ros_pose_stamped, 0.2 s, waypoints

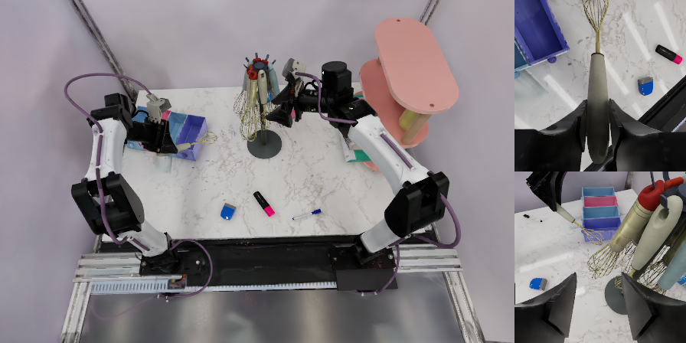R 357 -31 339, 32 92 -22, 95 -32 2, 54. L 328 293 200, 35 -57 -74, -55 -77 33, 25. Camera -182 3 956, 48 2 -88, -2 -100 -3
right_pose: {position: {x: 0.3574, y: -0.0315, z: 0.3385}, orientation: {x: -0.630, y: -0.461, z: -0.512, w: 0.357}}
right_gripper: {position: 0.0544}
left_pose: {position: {x: 0.3281, y: 0.2930, z: 0.2000}, orientation: {x: 0.904, y: -0.230, z: 0.259, w: 0.249}}
left_gripper: {position: 0.0250}

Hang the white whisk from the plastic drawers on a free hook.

right_pose: {position: {x: 0.3370, y: -0.0128, z: 0.3531}, orientation: {x: -0.555, y: -0.526, z: -0.562, w: 0.314}}
right_gripper: {position: 0.0547}
left_pose: {position: {x: 0.2924, y: 0.2636, z: 0.1986}, orientation: {x: 0.892, y: -0.294, z: 0.228, w: 0.256}}
left_gripper: {position: 0.0000}
